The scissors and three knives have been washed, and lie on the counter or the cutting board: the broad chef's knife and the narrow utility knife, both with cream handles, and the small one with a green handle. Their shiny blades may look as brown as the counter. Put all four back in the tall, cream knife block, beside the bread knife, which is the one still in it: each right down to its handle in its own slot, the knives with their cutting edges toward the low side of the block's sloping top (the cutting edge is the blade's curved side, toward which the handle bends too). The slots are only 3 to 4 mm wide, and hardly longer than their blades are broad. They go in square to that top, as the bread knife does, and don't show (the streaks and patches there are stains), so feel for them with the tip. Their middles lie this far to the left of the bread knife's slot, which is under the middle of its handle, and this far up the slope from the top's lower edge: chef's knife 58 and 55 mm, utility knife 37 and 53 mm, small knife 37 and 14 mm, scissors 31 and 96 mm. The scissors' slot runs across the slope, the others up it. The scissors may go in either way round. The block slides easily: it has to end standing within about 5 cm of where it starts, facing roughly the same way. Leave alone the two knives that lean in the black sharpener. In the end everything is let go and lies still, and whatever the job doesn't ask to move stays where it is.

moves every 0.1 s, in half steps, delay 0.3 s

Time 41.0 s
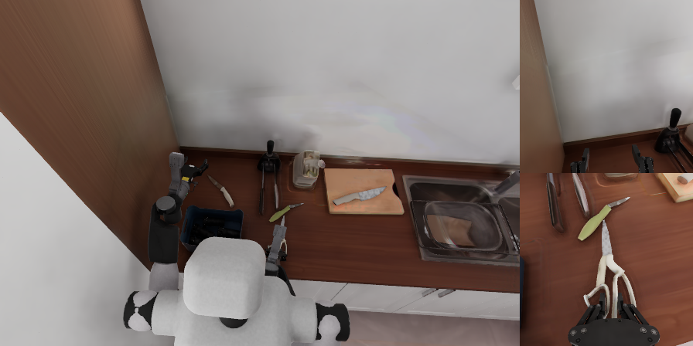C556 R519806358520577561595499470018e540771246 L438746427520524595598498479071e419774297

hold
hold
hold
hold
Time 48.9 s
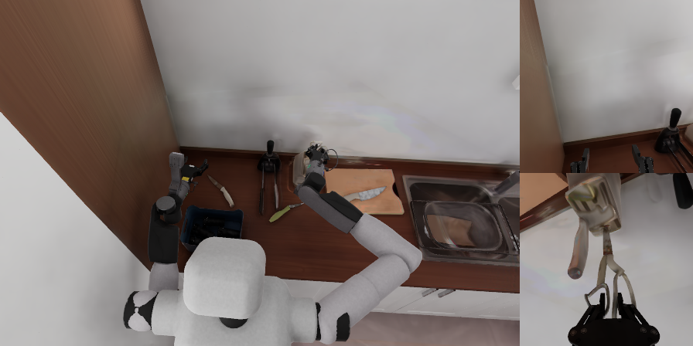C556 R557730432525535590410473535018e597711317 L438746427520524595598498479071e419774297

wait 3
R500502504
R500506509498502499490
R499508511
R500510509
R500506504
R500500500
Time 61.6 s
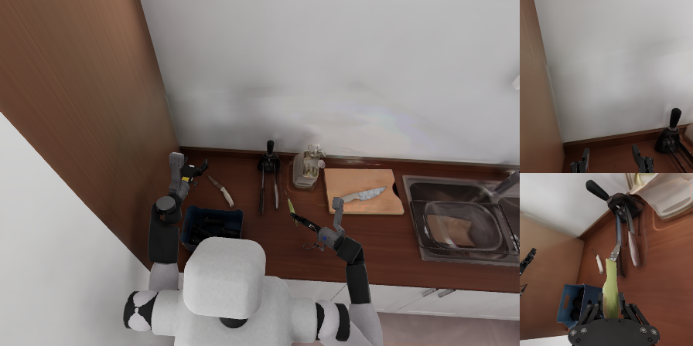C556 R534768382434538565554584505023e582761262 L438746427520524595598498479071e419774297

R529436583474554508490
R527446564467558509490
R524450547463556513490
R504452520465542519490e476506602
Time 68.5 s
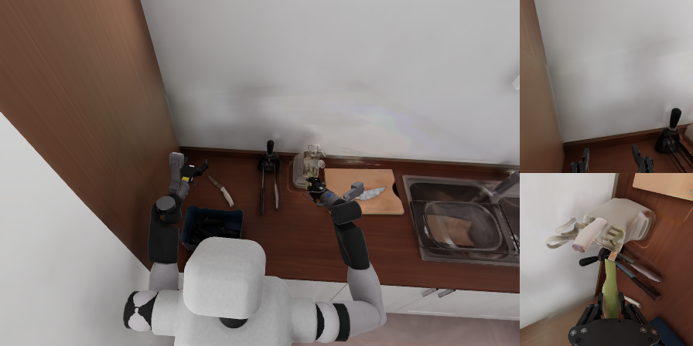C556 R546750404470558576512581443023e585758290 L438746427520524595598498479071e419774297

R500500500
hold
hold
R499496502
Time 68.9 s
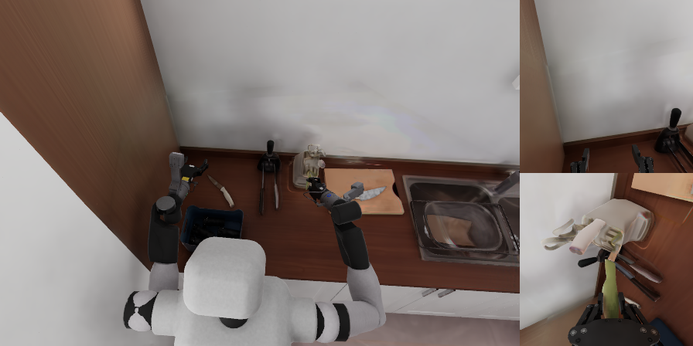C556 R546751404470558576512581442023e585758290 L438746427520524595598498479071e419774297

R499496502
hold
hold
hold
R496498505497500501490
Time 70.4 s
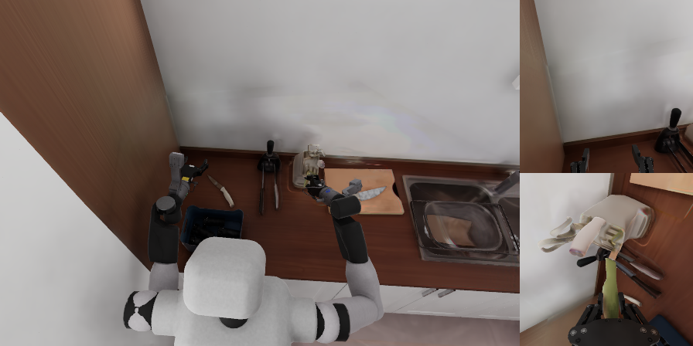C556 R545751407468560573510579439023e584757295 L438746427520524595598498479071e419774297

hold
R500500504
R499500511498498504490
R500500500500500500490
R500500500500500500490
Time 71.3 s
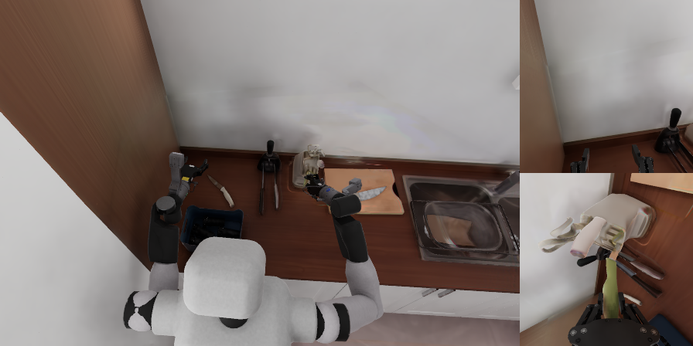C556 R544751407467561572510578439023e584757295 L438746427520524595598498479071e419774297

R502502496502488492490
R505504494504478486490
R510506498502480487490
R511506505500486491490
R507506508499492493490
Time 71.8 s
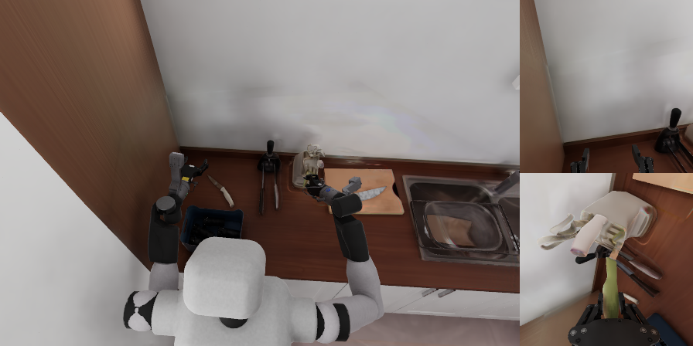C556 R544752406464561570519578441023e585756296 L438746427520524595598498479071e419774297

R506506510
R505508509498500499490
R505508509
R502506510
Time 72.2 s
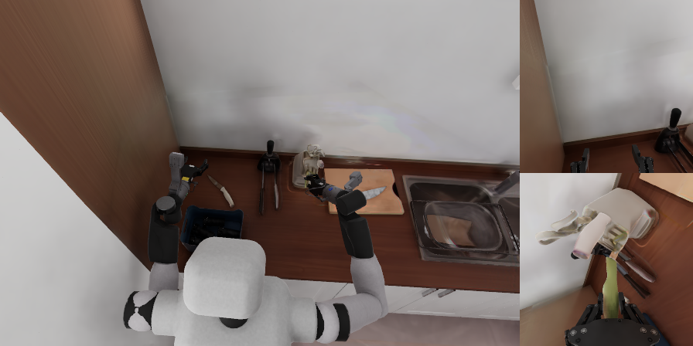C556 R545753408461563567526577442023e587754296 L438746427520524595598498479071e419774297

R501508512497500501490
R501506512
R501504507
hold
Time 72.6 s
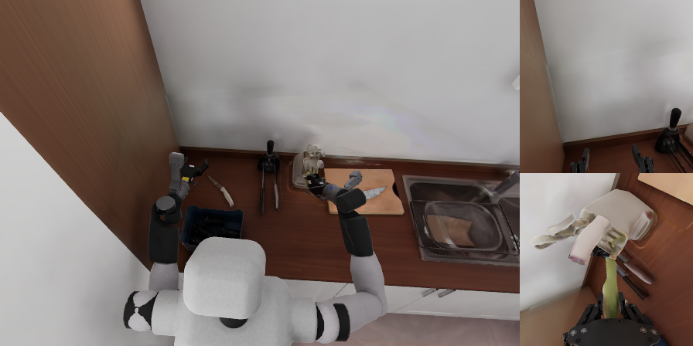C556 R546755409461564566526577441023e586754298 L438746427520524595598498479071e419774297

hold
hold
R500504509497506496508
R500510518496510494500
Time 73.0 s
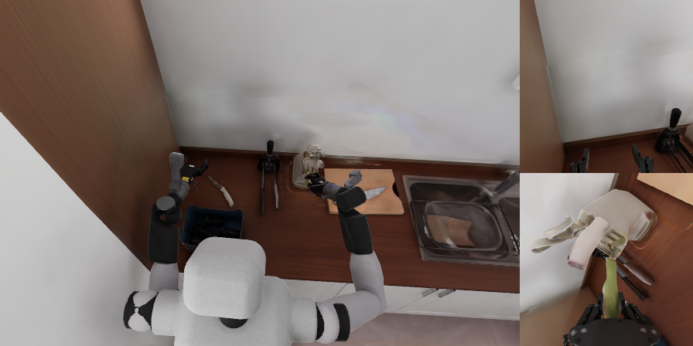C556 R546755410461565566526576441023e586754299 L438746427520524595598498479071e419774297

R501514521497510492500
R499514515498508495500
R499512511498508495500
R499508506
R499506506
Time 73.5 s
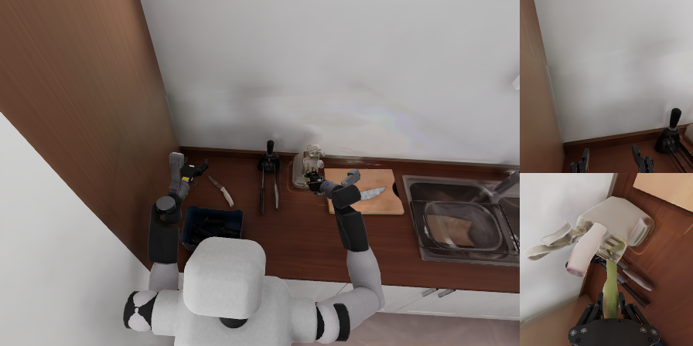C556 R546758414469567567525574438023e585754301 L438746427520524595598498479071e419774297

R501508507499504497500
R503510508500506496500
R500510509500506496500e507492503
R499504506e508490502
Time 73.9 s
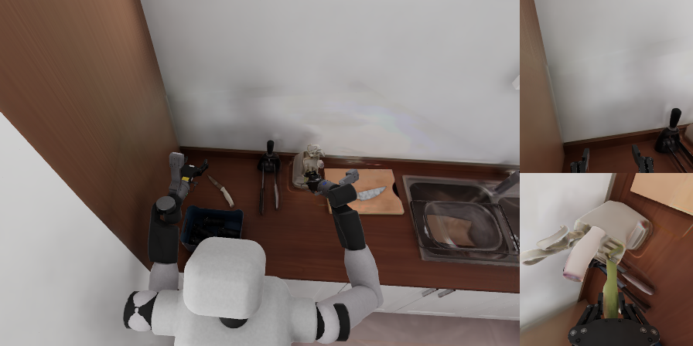C556 R546760415472569567525573436023e584753303 L438746427520524595598498479071e419774297

hold
hold
hold
R503500499500500500514
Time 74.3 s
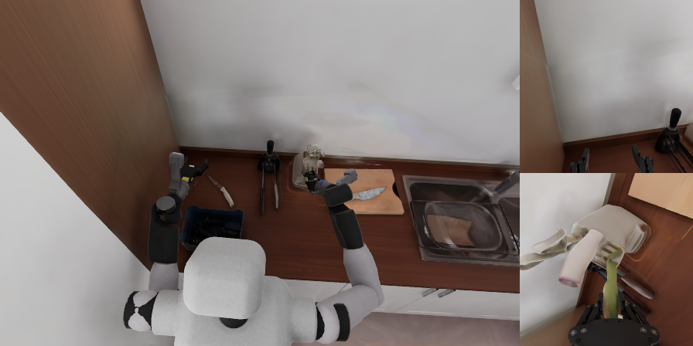C556 R546761416475569568525572435023e584753303 L438746427520524595598498479071e419774297

R503500499500500500513
R500500500500500500509
hold
hold
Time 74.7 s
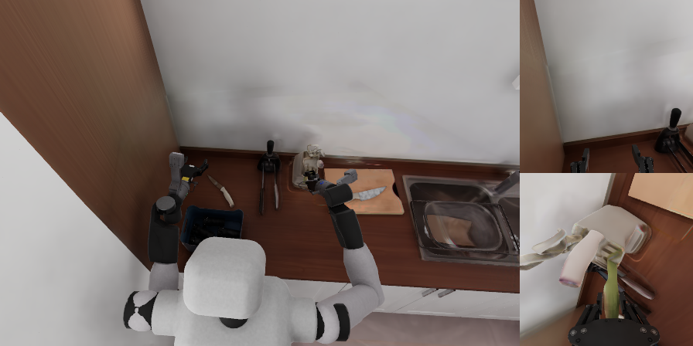C556 R546761416475569568525572435034e585753303 L438746427520524595598498479071e419774297

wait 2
R502488486 L519506520497500501500
R504474473 L539512543496500500500
R508452446504500497500 L569522564489500499500
R507438424508500493500 L585532573483500499500
R528464451533506473500 L599540567479506499500e537466584
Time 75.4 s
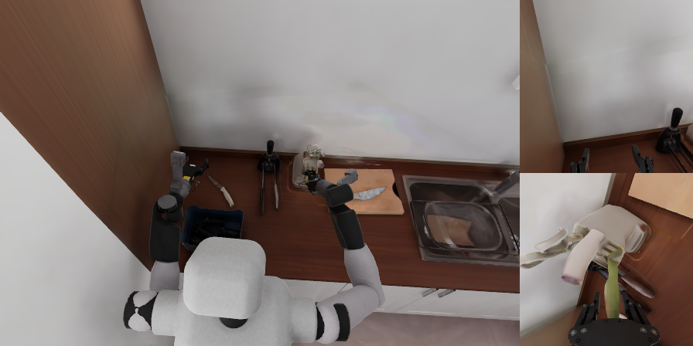C556 R547758414475569568525572436035e586752301 L441748431520526595598498480071e422773302

R545498488552510456500e538494392 L600544561473508501500e528460582
R569546500544514445505e531490397 L598554545469512505491
R590564505534520438505 L604556534467516504491
R591590510518522440507 L599570510462518506487
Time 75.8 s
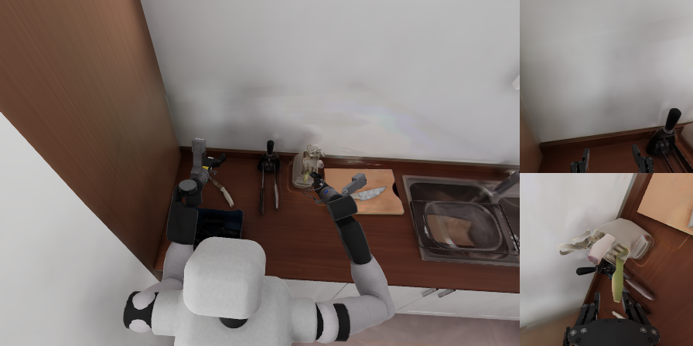C556 R553748407490553584534581453035e591751290 L458757444521541589598495479071e430767315

R583612511502522444500 L592576493455518510491
R573622515494522442506 L564586468451512514488e482444565
R560624518490522442500 L540590453448506517492e439432573
R558618519486528440506e438554546 L487608434443490526490e439442559
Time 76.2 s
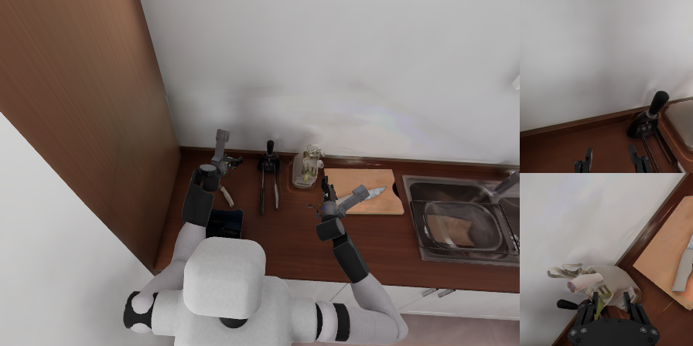C556 R572761410523534591562567459042e593752280 L477772446528565571595492470057e435759328

R561608520485534438500e422560558 L456624415435478529493e465450545
R565600522475550464500 L432628397432458527500e507480517
R574588522470564488500 L417626385431442525500e472468527
R538554527466552502500 L429608384439436517500e426430549
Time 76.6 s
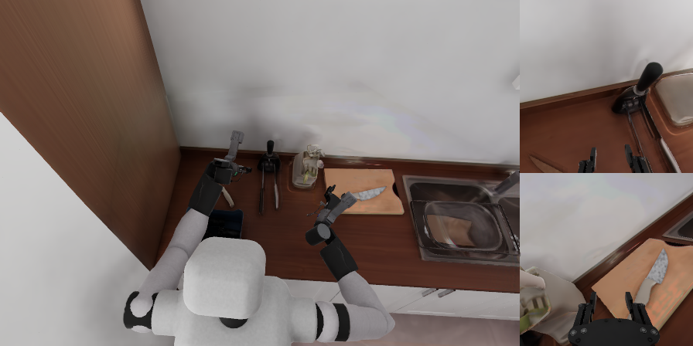C556 R587783413555522581575531441048e583758289 L483785438524582553596490473044e432751336

R504544524460538510500e399502600 L427594388445434518500e407400560
R489522519467524509500e415498572 L419578404456438519500e422408552
R486516507474518508500 L417564423465444519500e445426536
R493506501486508502500 L434536462482468516500e471458519
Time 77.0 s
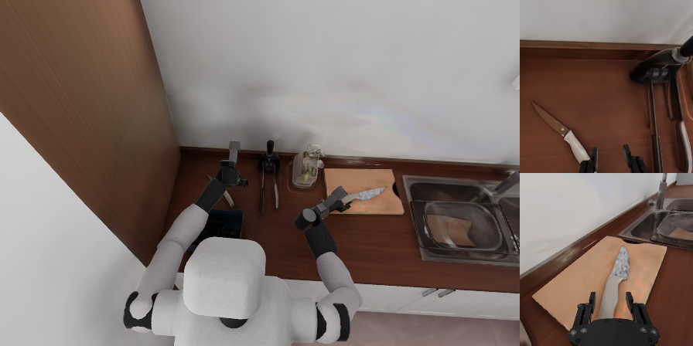C556 R597798416580536548549508413049e567763305 L479799425510594532599489501043e427745341

R496498505 L470506497498492510500
L496496503
hold
hold
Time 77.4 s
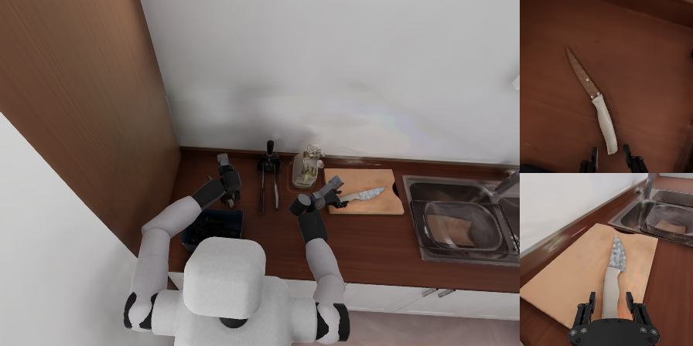C556 R596800417582544538542499409049e558763314 L469807415496598517597499526043e419736346

hold
L505516498503494499500
L509532495504488500500
L508542493502484501500
L503540493499482502500
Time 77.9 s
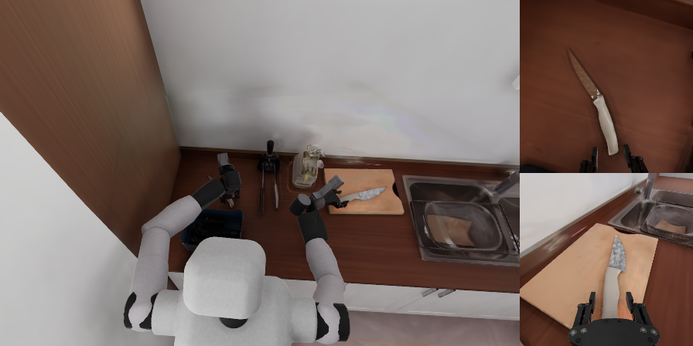C556 R595800417582544538542499409049e558763314 L469807416496598518596499528043e420736346

L499528497499488502500
L499522497
L499512497500500500460
L499508497498500499460
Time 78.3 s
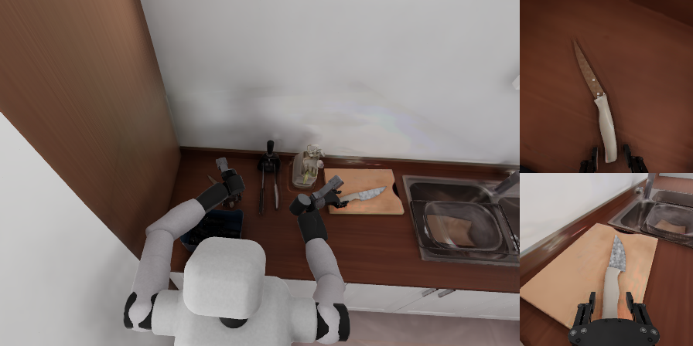C556 R595800417582544538542499409049e558763314 L470814415493598518593499538043e422738345

L499506497498500499470
L499504497500500500480
L499504497500500500481
L499504497500500500480
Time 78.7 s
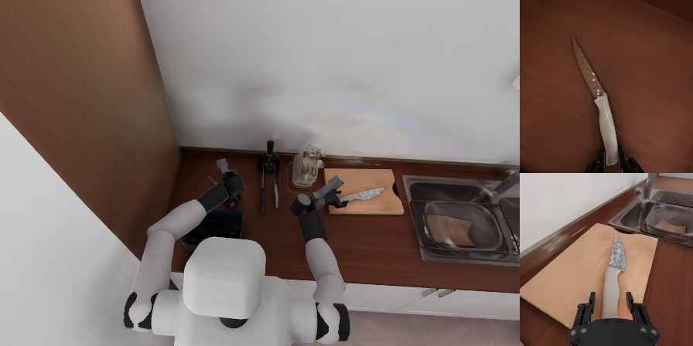C556 R595800417582544538542499409049e558763314 L470815415493598518593499538021e423738345

L499494497500504500490
L499484497500508500490
L500466500500520500490
L500454504500530500490
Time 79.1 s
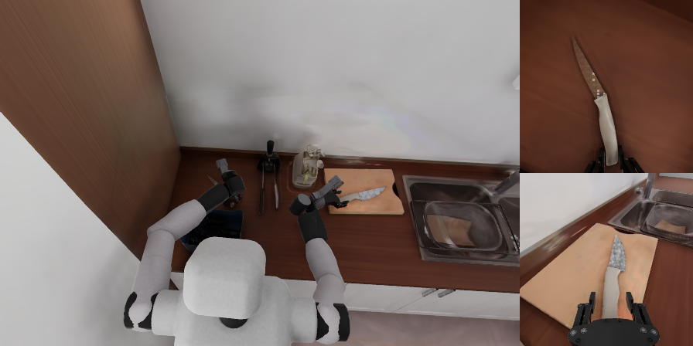C556 R595800417582544538542499409049e558763314 L470815414494598519593499537021e422738345

L498464508502520501490
L498484508
L501494503
L501494503
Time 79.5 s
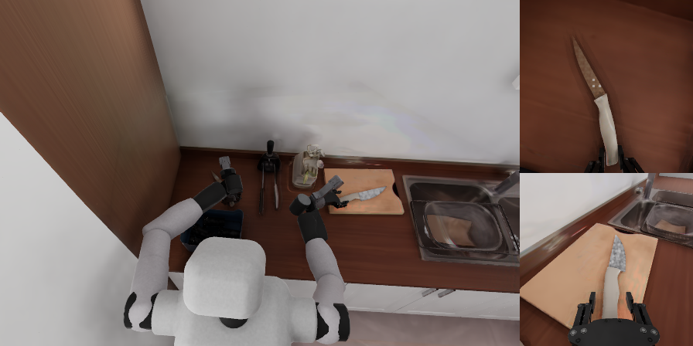C556 R595800417582544538542499409049e558763314 L470809414496598518597499523021e419737345

L501494503
L501494503
L500496504
L499496502
hold
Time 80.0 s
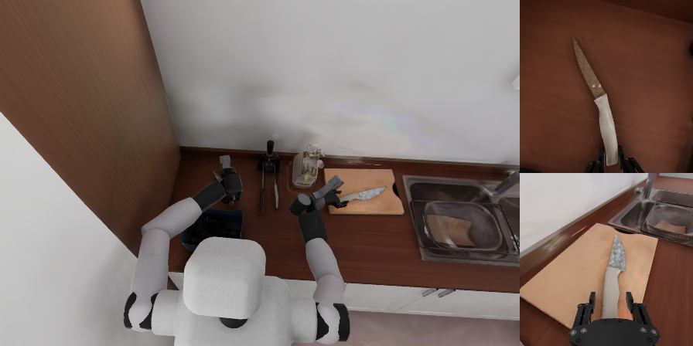C556 R595800417582544538542499409049e558763314 L470809414496598519598500522021e419736345

hold
hold
hold
L517478519513496500490
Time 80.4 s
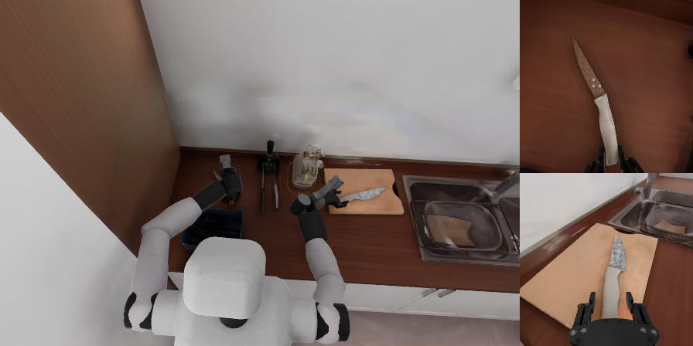C556 R595800417582544538542499409049e558763314 L470808414496598519598500522021e419736345

L536458535529492500490
L566430551548492496490
L582416557561494493490
L587406555570498489490
L585404549573500486490e508498502
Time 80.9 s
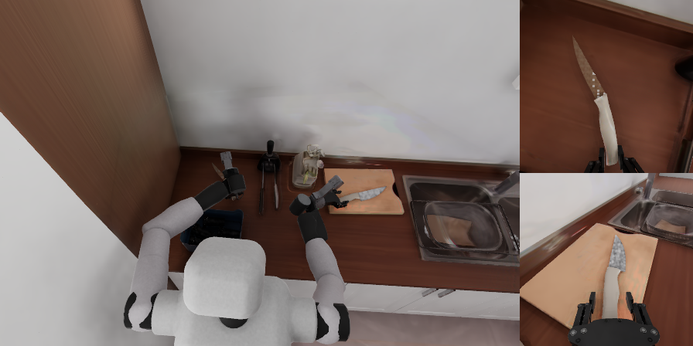C556 R595800417582544538542499409049e558763314 L475801422494592538596495528021e420736346

L580402536574506484490e501504498
L576394527578512486490
L570390511576518485490
L563394497573522490490
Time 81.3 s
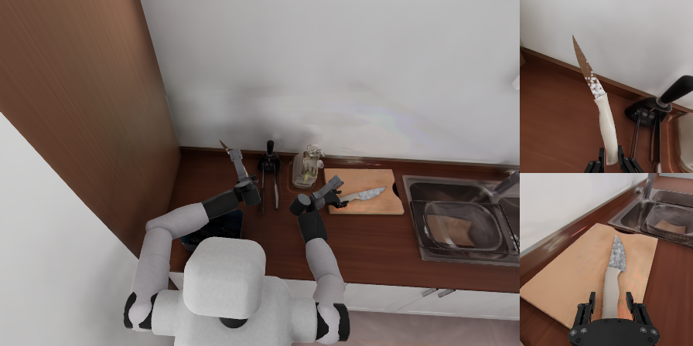C556 R595800417582544538542499409049e558763314 L491779434500560580594472521021e421736346

L556390485571524496490
L552390474569524500490e498518490
L550388464570524507490e497516492
L546396455568522510490
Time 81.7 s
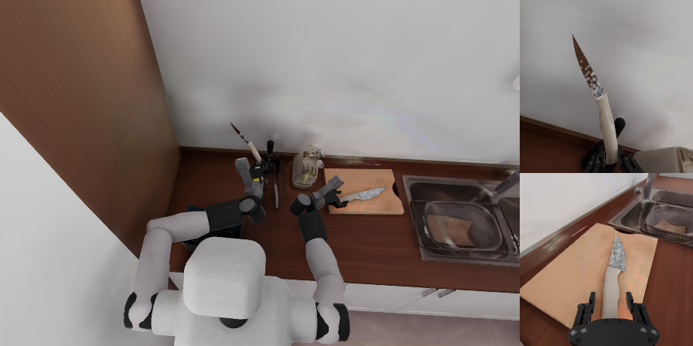C556 R595800417582544538542499409049e558763314 L504754436516508598592462488021e421737345

L545400446568522519490
L548398441570522525490
L544402439572518530490
L542410440573514533490e498478510
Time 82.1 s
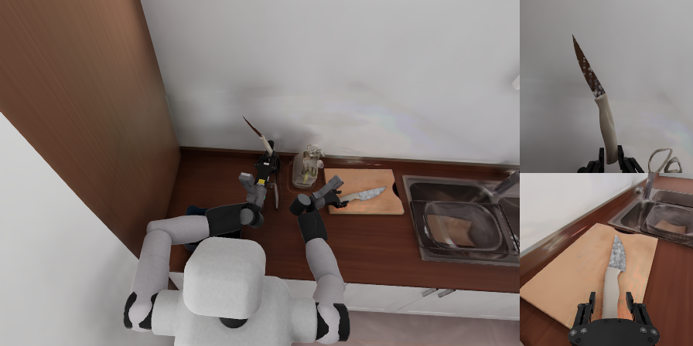C556 R595800417582544538542499409049e558763314 L514730427534461586589483457021e420737345

L538422443573508537490e498478510
L533430449571502536490
L533436454572498534490
L532440456572496534490
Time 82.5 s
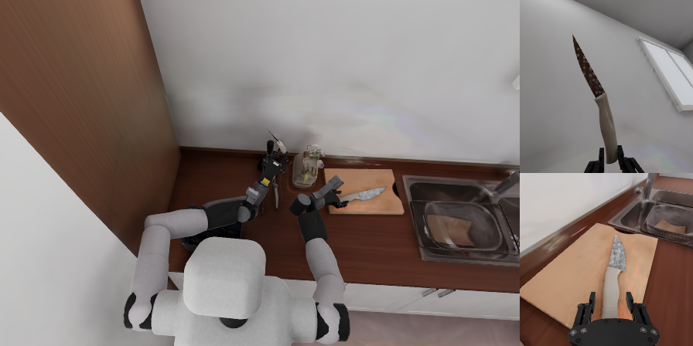C556 R595800417582544538542499409049e558763314 L523711413555434551582529450021e420731348

L530448461572492534490
L527448466573490533490
L524454472574488531490
L524456472575488529490e506446510
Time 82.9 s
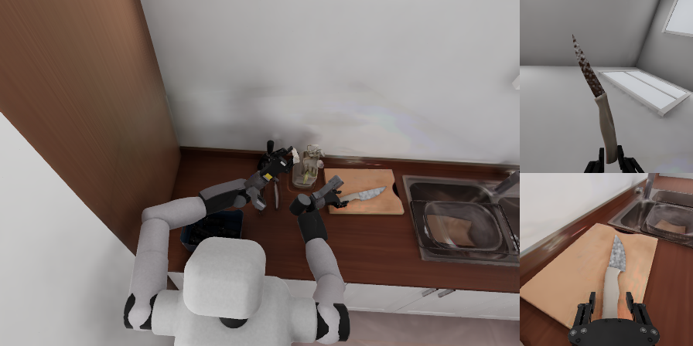C556 R595800417582544538542499409049e558763314 L530699403572433516569569479021e421722351

L521462479576488527490e506448507
L518462484575486524490
L517466488577486524490
L517472488577488524490
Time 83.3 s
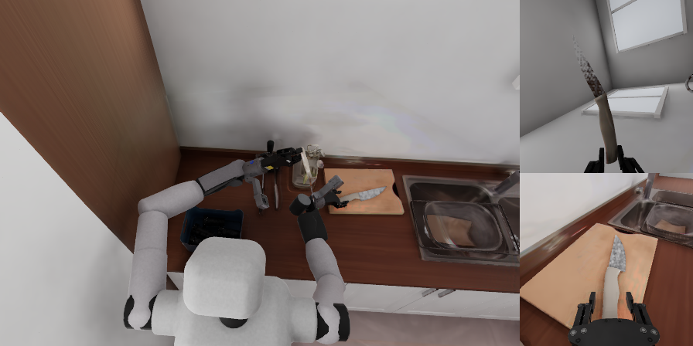C556 R595800417582544538542499409049e558763314 L535693396585449489552582525021e422710353

L517480497577488524490
L515484501577488524490
L514492507577488524490e511444492
L513498510577490524490e509448491
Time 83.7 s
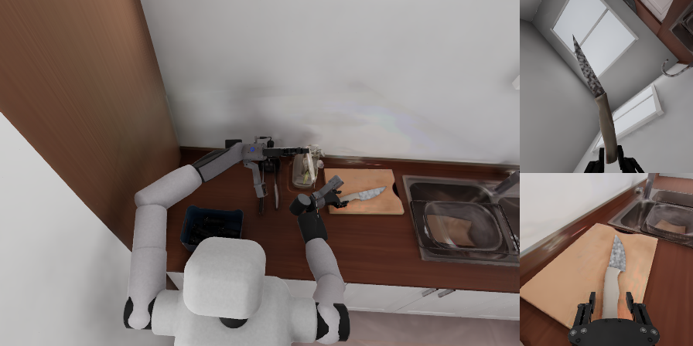C556 R595800417582544538542499409049e558763314 L539688394594475476534562571021e424697353

L513502519576492521490
L513510524578492522490
L514526531578492522490
L517534535578494522490
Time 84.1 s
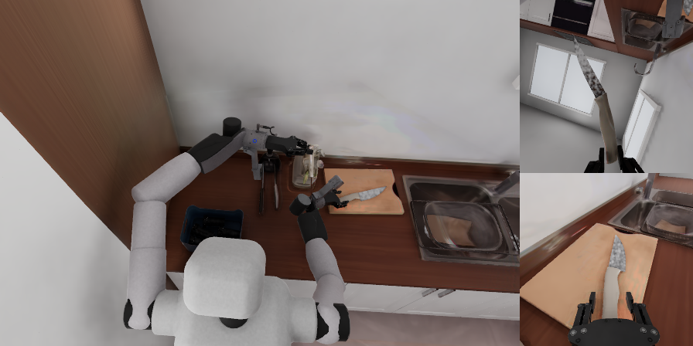C556 R595800417582544538542499409049e558763314 L541689396597505478521518596021e426686351

L523552535579500520490
L528564533580502518490
L543590521574508511490
L555606500570516507490e530524507
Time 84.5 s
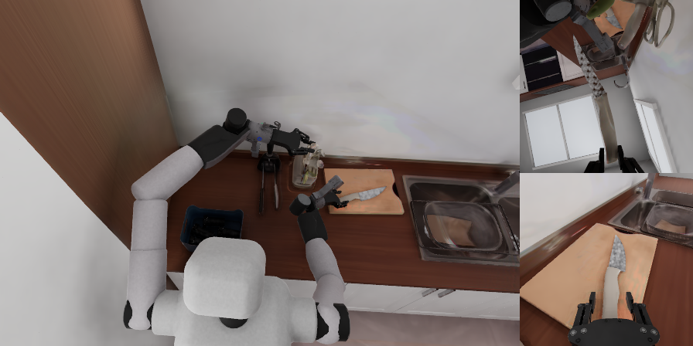C556 R595800417582544538542499409049e558763314 L544696403595529492518465592021e430679349

L556606476548518501490e525536512
L552588460529518494490
L531568477516512494490
L515556496505506498490
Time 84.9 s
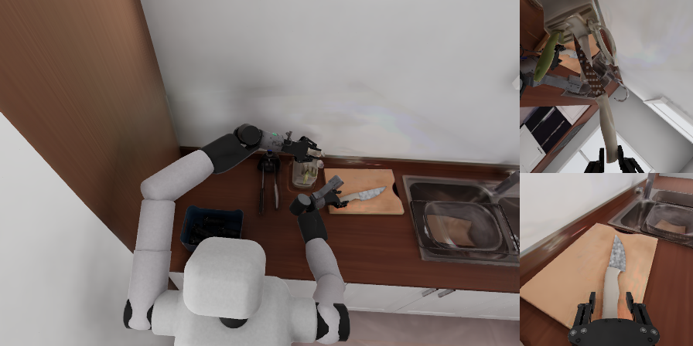C556 R595800417582544538542499409049e558763314 L554715406594535501526427563021e436679349

L503530508
L503510504e500516504
hold
hold
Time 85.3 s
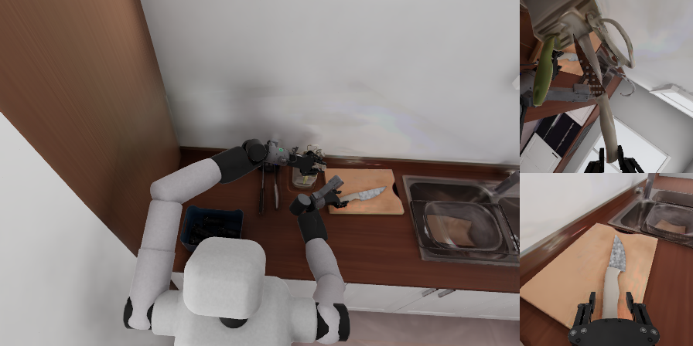C556 R595800417582544538542499409049e558763314 L558725403594533499528421555021e439685351

hold
hold
L501508503498502499490
L501512503501504498490
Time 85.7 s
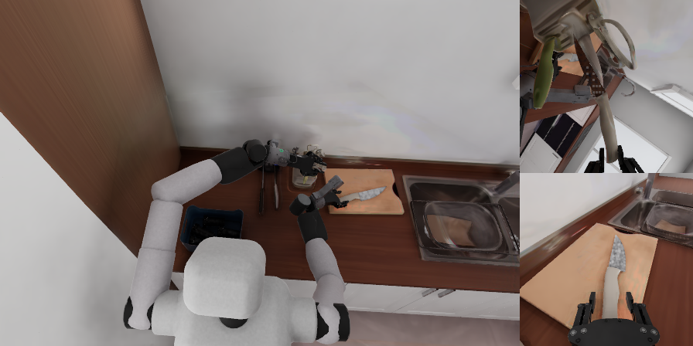C556 R595800417582544538542499409049e558763314 L558725403594533499528421555021e439686351

L504512502
L504510502
L502510501e503522504
L502510501e500524504
L503504504
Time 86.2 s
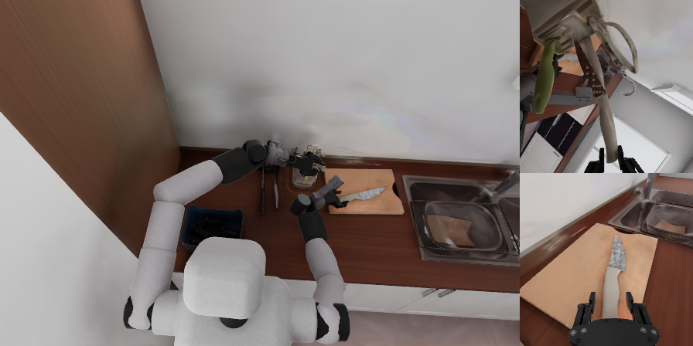C556 R595800417582544538542499409049e558763314 L558726404595532497528421554021e440689351

L503504504
L502506501
L503508499
L502508501
